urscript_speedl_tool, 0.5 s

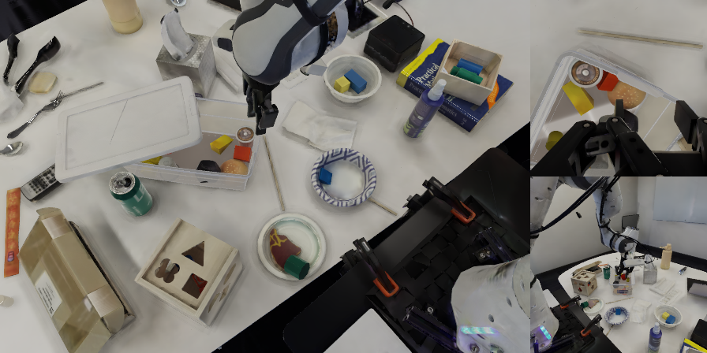R -18 655 467, -8 98 -16, 34 -13 -93, 50. Camera 830, 0 89 46, 100 0 0

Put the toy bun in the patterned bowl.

speedl(in_tool([-0.082, 0.005, 0.044, -0.01, 0.00, -0.05]), a=5)
rq_move(109)
